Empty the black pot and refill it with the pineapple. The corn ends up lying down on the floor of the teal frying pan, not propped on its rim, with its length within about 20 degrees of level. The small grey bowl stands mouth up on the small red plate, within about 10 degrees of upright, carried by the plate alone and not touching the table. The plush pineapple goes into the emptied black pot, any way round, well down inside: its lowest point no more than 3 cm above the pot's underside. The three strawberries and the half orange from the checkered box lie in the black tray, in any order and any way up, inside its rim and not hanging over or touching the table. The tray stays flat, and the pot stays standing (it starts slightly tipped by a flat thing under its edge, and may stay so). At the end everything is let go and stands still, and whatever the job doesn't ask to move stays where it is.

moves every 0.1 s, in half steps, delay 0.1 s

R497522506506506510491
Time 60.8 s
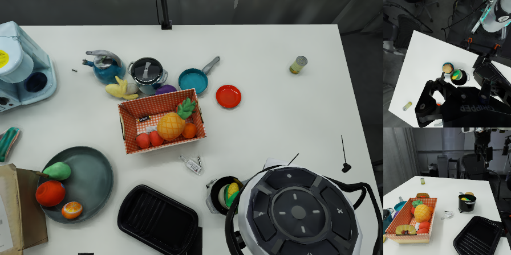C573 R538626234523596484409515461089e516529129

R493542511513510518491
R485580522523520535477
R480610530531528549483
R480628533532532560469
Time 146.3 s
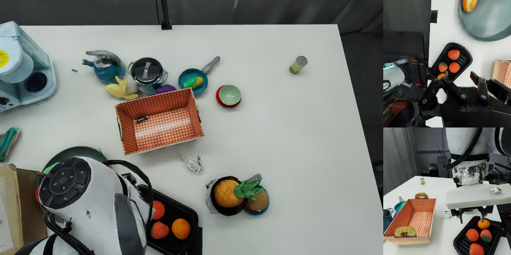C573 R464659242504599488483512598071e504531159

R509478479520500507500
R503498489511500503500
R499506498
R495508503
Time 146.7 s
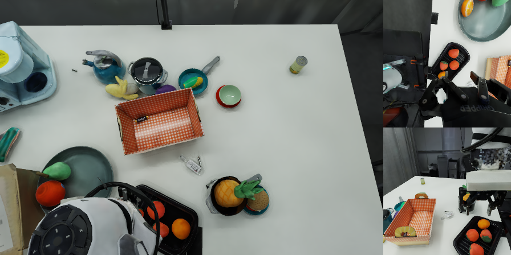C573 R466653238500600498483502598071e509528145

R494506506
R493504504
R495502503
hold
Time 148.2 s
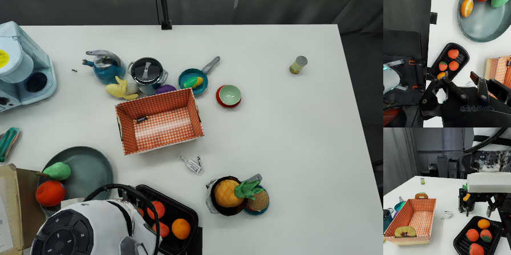C573 R466654238500600500482500598071e508528145

hold
hold
hold
hold
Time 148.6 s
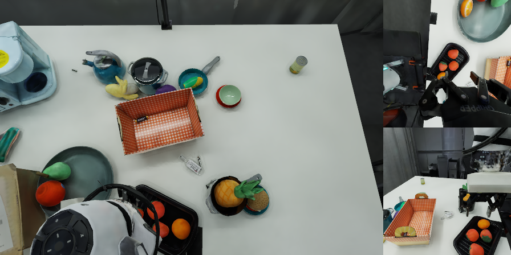C573 R466654238500600500483500598071e508528145

hold
hold
hold
hold
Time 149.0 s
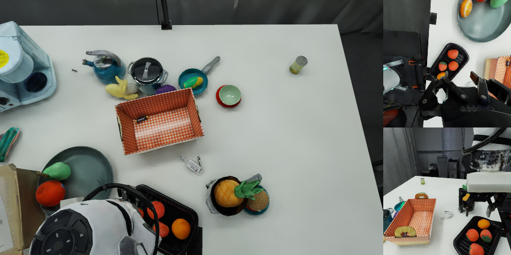C573 R466654239500600500483500598071e508528145

done
